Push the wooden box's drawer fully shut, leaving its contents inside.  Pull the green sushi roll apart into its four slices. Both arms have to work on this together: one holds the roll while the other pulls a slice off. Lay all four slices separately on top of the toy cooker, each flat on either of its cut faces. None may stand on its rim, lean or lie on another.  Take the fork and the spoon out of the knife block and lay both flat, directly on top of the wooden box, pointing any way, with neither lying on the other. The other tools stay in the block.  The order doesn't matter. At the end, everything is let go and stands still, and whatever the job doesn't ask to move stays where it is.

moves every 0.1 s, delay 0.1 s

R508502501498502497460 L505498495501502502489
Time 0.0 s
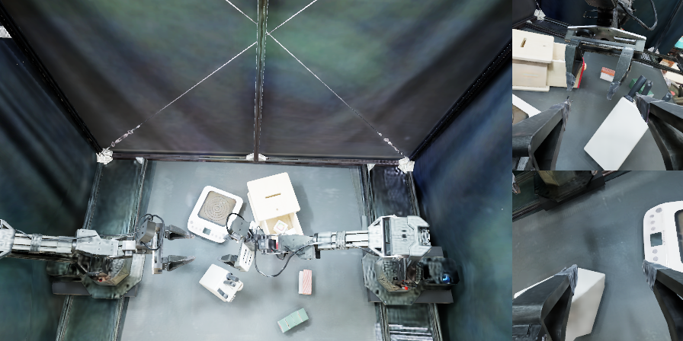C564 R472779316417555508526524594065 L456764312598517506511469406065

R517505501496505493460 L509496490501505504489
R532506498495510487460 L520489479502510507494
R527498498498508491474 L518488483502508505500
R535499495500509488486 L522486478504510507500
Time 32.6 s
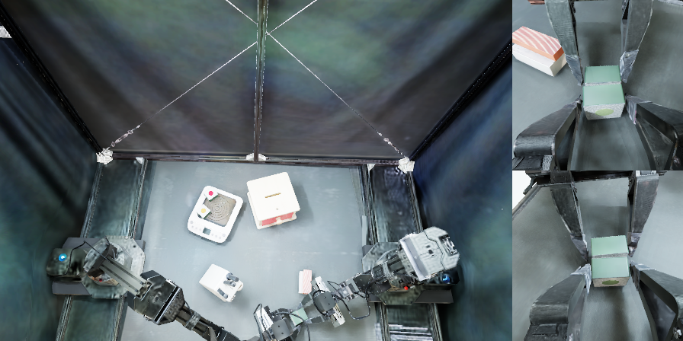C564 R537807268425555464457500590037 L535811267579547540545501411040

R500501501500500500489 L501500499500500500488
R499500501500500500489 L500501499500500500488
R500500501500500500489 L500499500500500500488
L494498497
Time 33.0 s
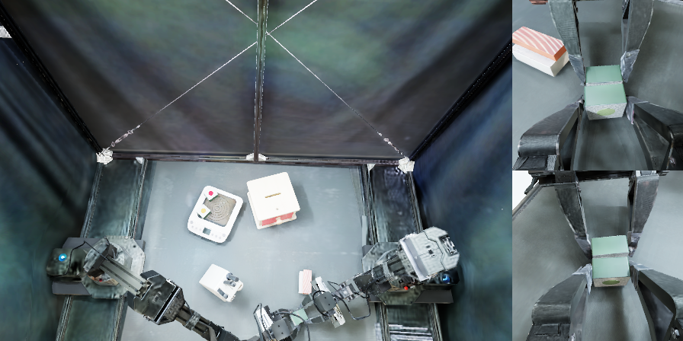C564 R537807268425555464457500590036 L535811267579547540545501411037

L488498493
L478491488499500502490
R501501499 L472483482498500503490
R500501498 L476484493492497511490
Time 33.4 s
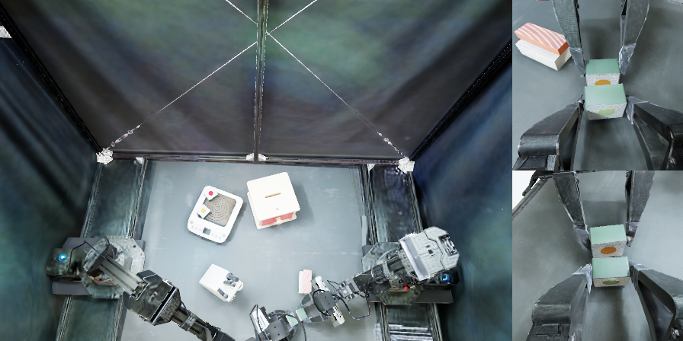C564 R537807268424555465458500591036 L531809265578549540545500411037

R501501498 L483489509487494520490
L491496537482490524490
L498497557479487525490
L498499575477484523490
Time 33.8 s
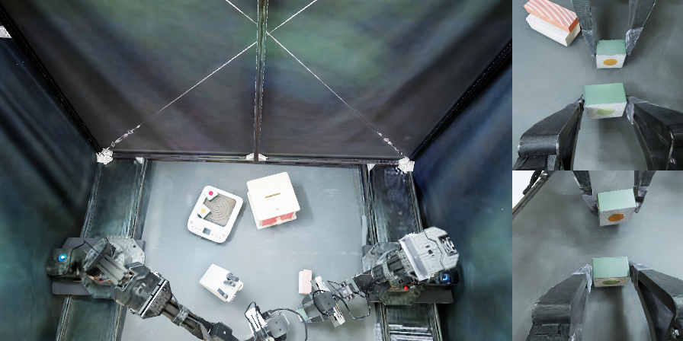C564 R537807268424555464457500590036 L523806267561571535549500413037

L495498581475483521490
L483495579474481519490
L473492576474480517490
L462488570475478514490
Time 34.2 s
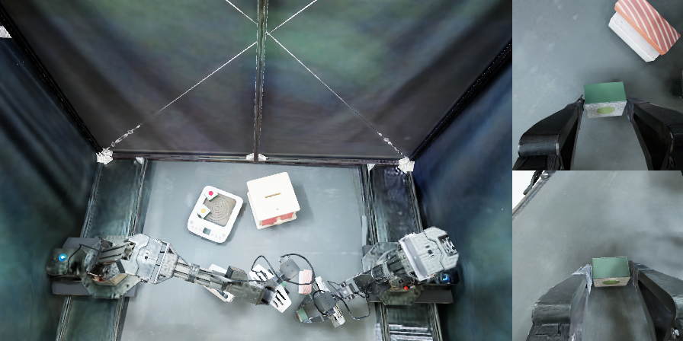C564 R537807268424555464457500590036 L519805295532592521567494426037

L453489565476477514490
L446490561477476514490
L443489559478475513490
L441490558478474512490
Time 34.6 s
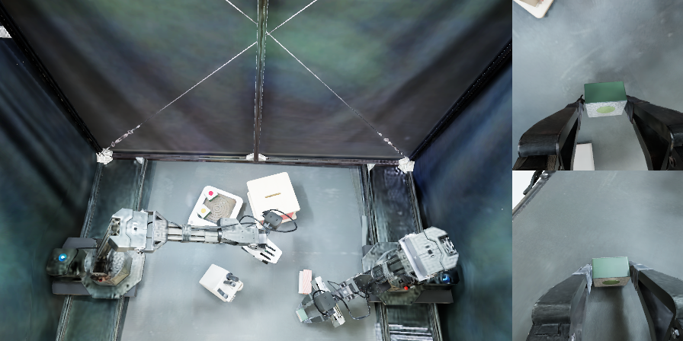C564 R537807268424555464457500590036 L503799318513599500586489450037

L440490556478473512490
L441494552477472511490
L444497547476471510490
L457504535476472508490
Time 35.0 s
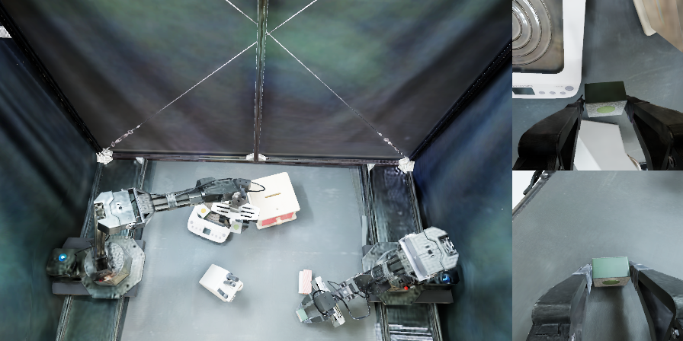C564 R537807268424555464457500590036 L483795338503597477598493483037

L468511523476474507490
L484522509482481505490
L493532500487488504490
L498532496492494503490
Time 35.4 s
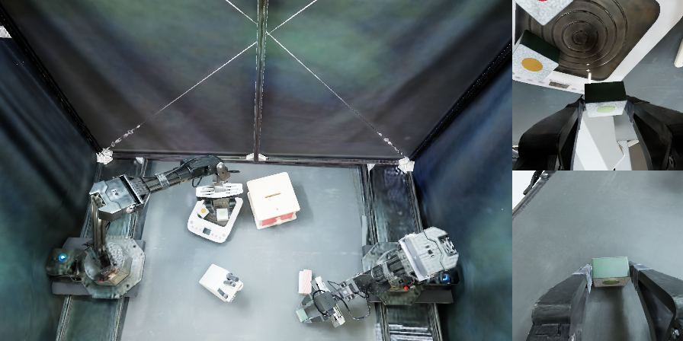C564 R537807268424555464457500590036 L473796347506590457599499511037

L499528497495497503490
L498520498496498502490
L497515499497498502490
L497511499497499502490
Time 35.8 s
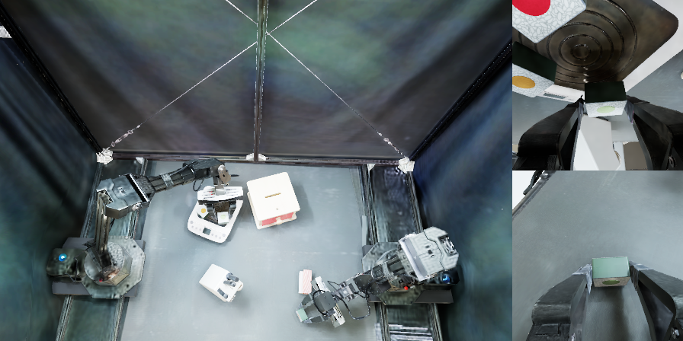C564 R537807268424555464457500590036 L474802346506589455599500514037

L498511499497499502490
L497511498497499502490
L498510499497499501490
L498507500
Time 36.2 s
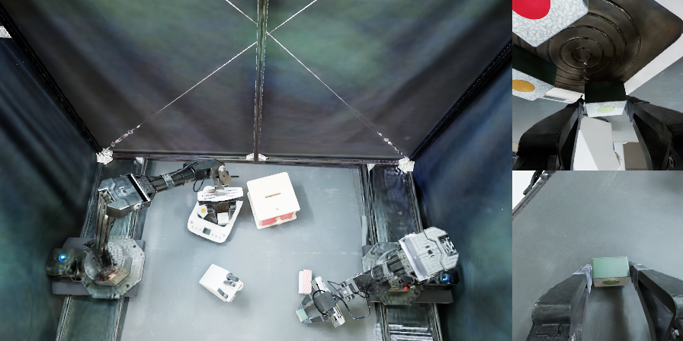C564 R537807268424555464457500590036 L473803346506588454599501514037

L498505500
L499502500
hold
hold
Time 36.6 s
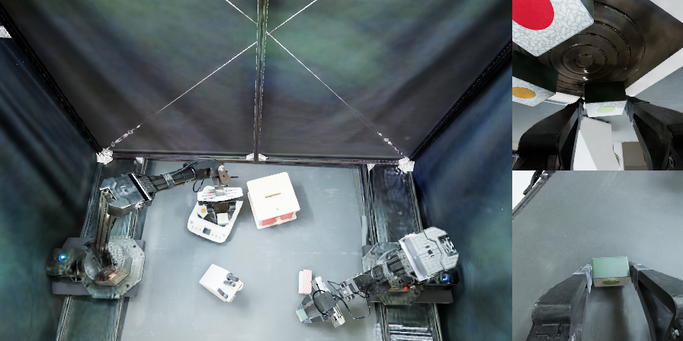C564 R537807268424555464457500590036 L473804346506588453599501515037

R500491500 L499501499500500501514
R500483500 L499501500500500500514
R496476504507498501490 L500500500501500500510
R492473508515495501490
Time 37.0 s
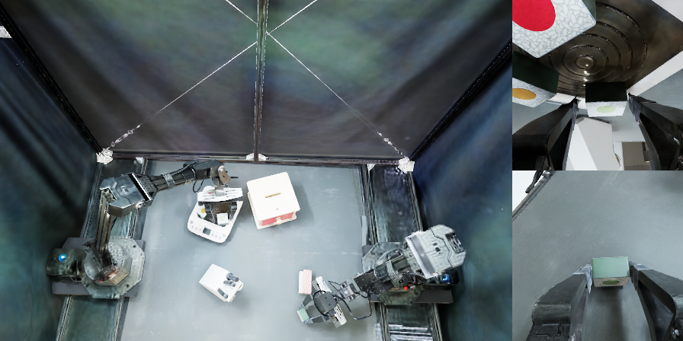C564 R538805268426557465456499590036 L473805346506588452599502515049

R476472524523496500490 L500491500
R462472538528498499490 L500482500
R451473555529500497490 L497470499501499498500
R447473562528501495490 L495461498502498496500
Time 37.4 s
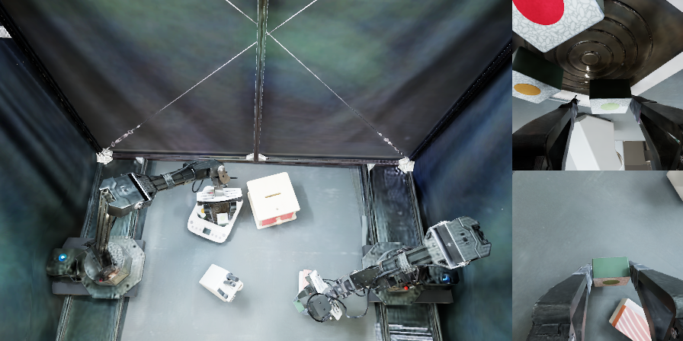C564 R532800276431569478448475582036 L472803346505587452599503515049

R445473569527500493490 L475460490502499497500
R446475570526498491490 L455463481
R447477569522498489490 L441465475500500500500
R448477569521497489490 L433467472
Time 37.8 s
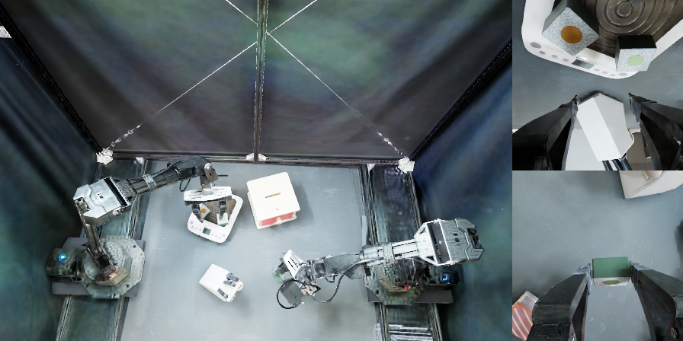C564 R516795298441581501439455566036 L462790341507588453599501516049

R451479568519495488490 L439473474
R453479568518494488490 L447478477500500501500
R456480567517494488490 L463486483
R458481565517493488490 L473491488
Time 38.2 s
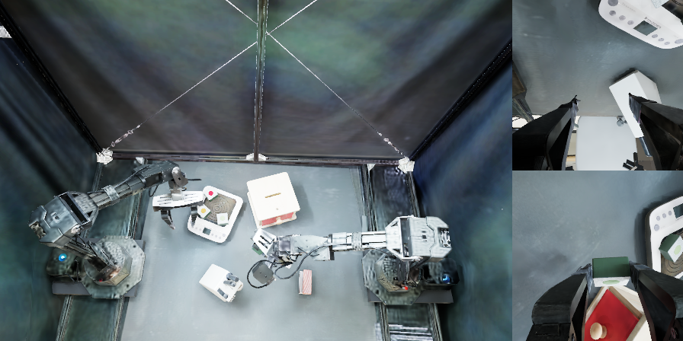C564 R501792320456589516425454548036 L442781332506588453599501516049

R461485563516492488490 L486496494
R464486561516492487490 L494499497
R468489559516492486490 L498501499
R472492557517491485490 L499500500
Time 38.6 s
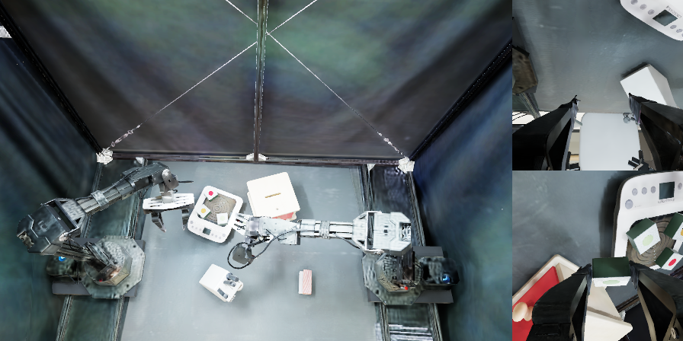C564 R489793339472592528411464528036 L437779330506588452599502516049

R476493553517491484490
R480495550517491483490
R485497540516492481490
R490498532515493480490
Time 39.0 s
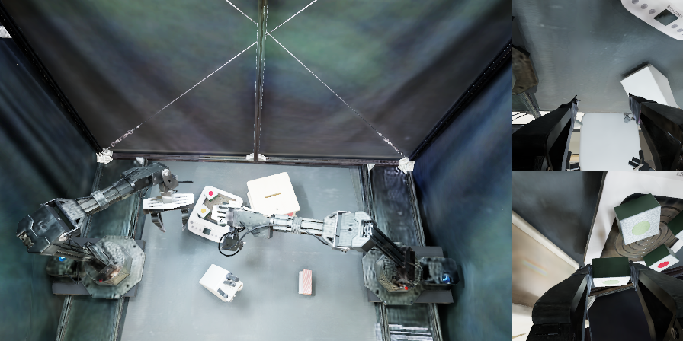C564 R482798355490590542401485509036 L437779330506588452599502516050

R494500519511496486490
R495502509507498494490
R494499505504499500490
R495496505502500503490
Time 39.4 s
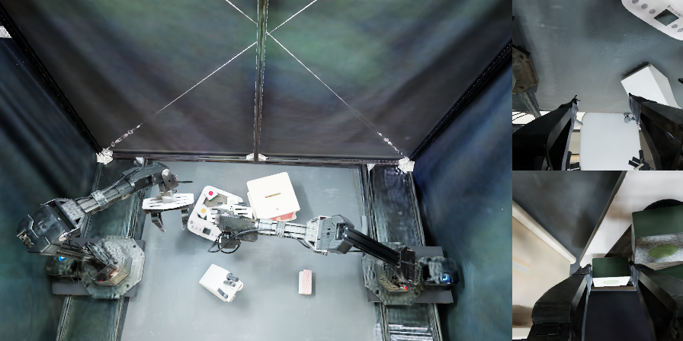C564 R481805360505585552400505502036 L437779330506588452599502515050

R495493505501500504490
R497493505500501503490
R499493505
R499492505
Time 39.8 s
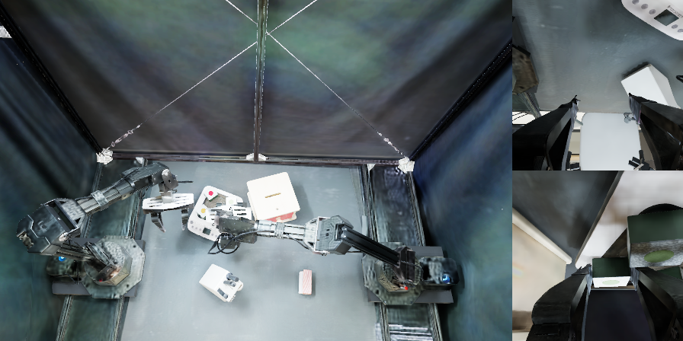C564 R480805360504585553400504501036 L437779330506588452599502515050

R499492505
R499492504
R499492504
R498492503
R499492504
R499493503
R499494503
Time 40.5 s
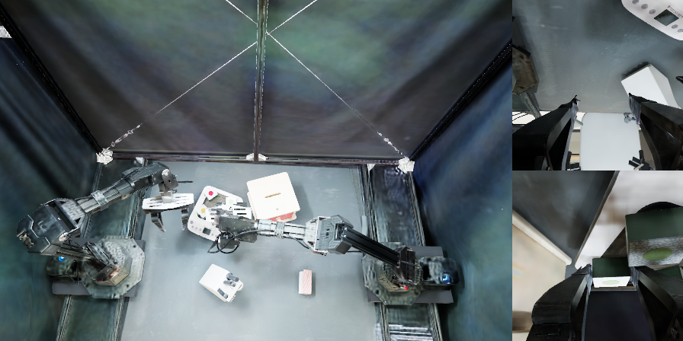C564 R480805360503585552400503501036 L437779330506588452599502515050

R499494503
R499494502
R499495501
R499495500
R499496500
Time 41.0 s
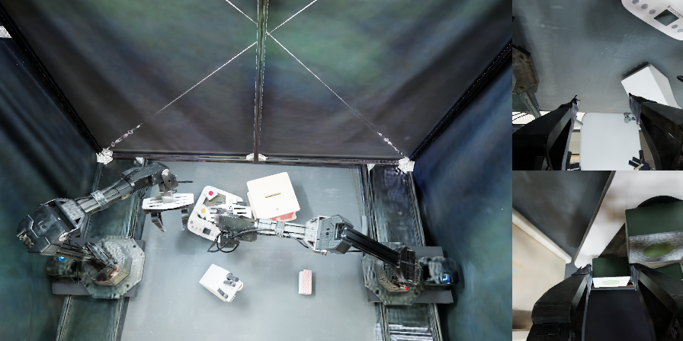C564 R480804361503585552400503502036 L437779330506588452599502515050

R499496499
R499497499
R499497499
R499497499
R499497500
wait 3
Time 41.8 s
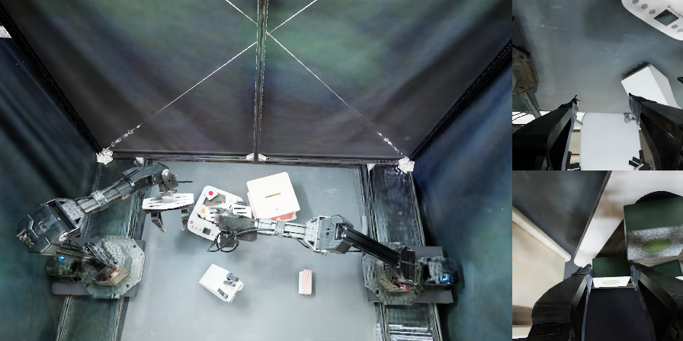C564 R480804361503585553400502502036 L437779330506588452599502515050

hold
R500500500500499500514
R500500500500499500513
R501501500500500500510
R501503500
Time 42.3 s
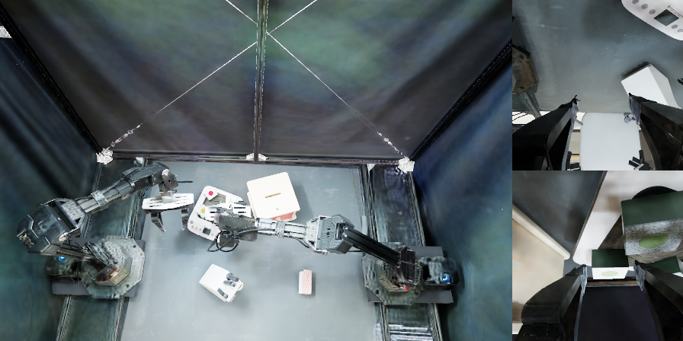C564 R480803361502585553400501502047 L437779330506588452599502515050

R502503500
R502503500
R502503500
R501493499
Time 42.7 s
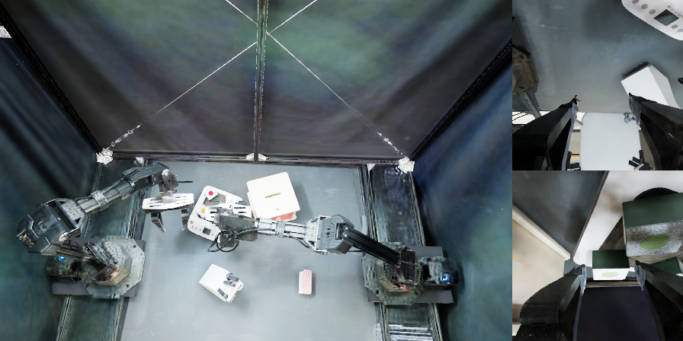C564 R480803361502585553400502502048 L437779330506588452599502515050

R500484499
R500476500499505505500
R498471500499510511500
R498469491498520521500
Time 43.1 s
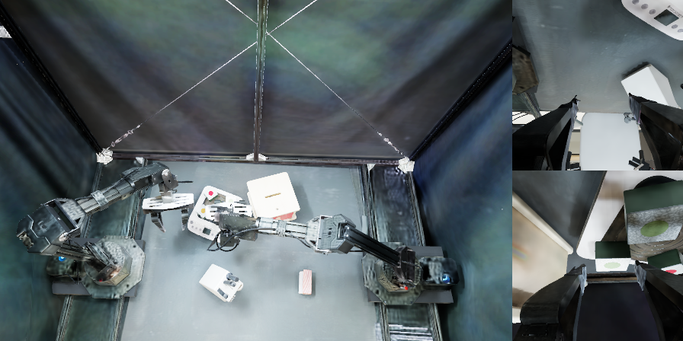C564 R480799361502585552400499505048 L437779330506588452599502515050

R501471483496527526500
R509476469493529527500
R516479458491529527500
R523481445489529526500
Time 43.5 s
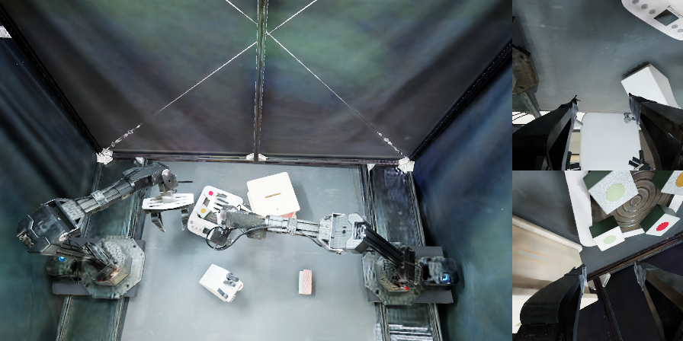C564 R482789355493586550413471539048 L437779330506588452599502515050

R528484440488529525500
R533488435487529525500
R536491431487529525500
R534499427488528524500
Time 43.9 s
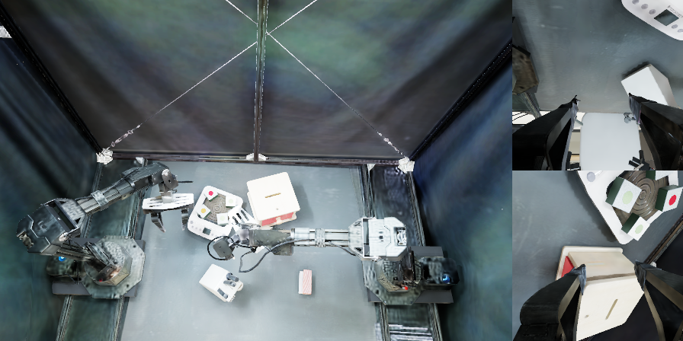C564 R492781334482588543450454573048 L437779330506588452599502515050

R532506425489526523500
R522513427489525522500
R513517431490524521500
R500521437490524521500
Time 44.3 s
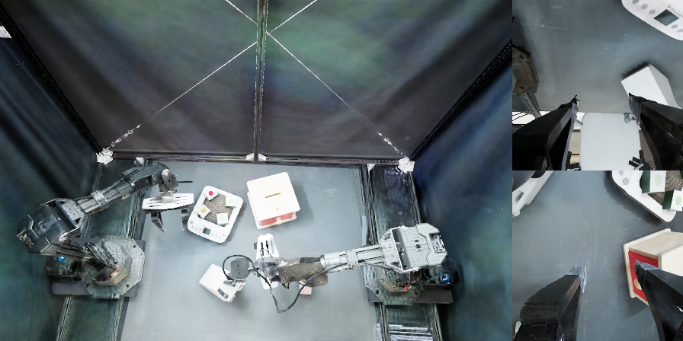C564 R502781309469586540496457590048 L437779330506588452599502515050

R491522440490525522500
R481525444489525522500
R475529447488523522500
R471525456489518520500
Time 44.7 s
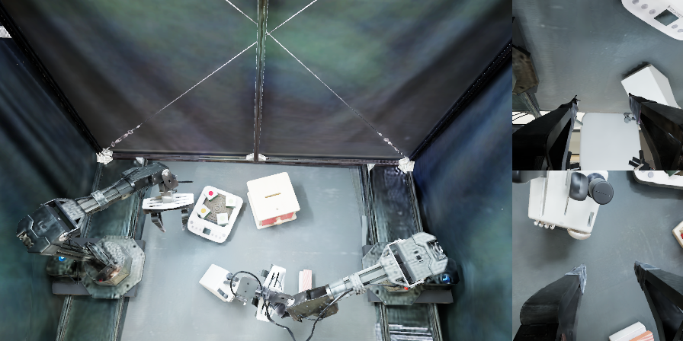C564 R498785289457581541539476589048 L437779330506588452599502515050

R470521463491514517500
R475518474494509512500
R481516482496506508500
R488513489499503504500
